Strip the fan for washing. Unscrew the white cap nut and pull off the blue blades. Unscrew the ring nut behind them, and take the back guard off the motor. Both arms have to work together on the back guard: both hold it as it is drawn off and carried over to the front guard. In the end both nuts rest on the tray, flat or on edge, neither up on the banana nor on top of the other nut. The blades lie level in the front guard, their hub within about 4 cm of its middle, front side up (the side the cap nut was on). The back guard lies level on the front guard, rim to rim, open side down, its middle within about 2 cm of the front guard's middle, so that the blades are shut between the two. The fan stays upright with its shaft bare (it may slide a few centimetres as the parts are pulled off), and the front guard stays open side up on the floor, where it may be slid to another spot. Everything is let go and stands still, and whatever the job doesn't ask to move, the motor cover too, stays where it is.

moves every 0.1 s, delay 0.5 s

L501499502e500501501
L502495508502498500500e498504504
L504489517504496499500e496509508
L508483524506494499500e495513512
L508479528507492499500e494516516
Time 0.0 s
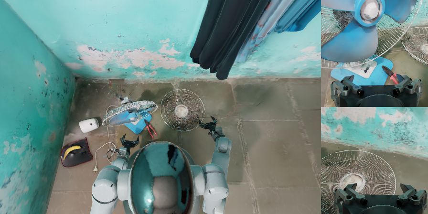C570 R587807340482560578597497525097e571755195 L445808306512562577599500485097e421727164

L511476529507492498500e492518520
L510474528507491498500e491519523
L510473526506490498500e491520526
L510475522505490498500e490520528
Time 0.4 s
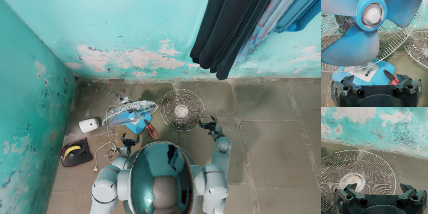C570 R587807340482560578597497525097e571755195 L445806311508560580599500489097e420729167

L509476518504490498500e490519530
L508478512503490498500e490517530
L507480508502490499500e491516530
L505484504501491499500e491514530
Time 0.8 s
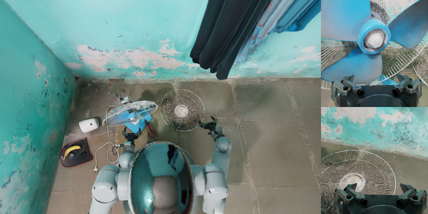C570 R587807340482560578597497525097e571755195 L447796322497552585600500504097e417737175

L504486500500492500500e491511528
L502489497499493501500e492509525
L502491496499495501500e493507522
L500493496499496501500e494504518
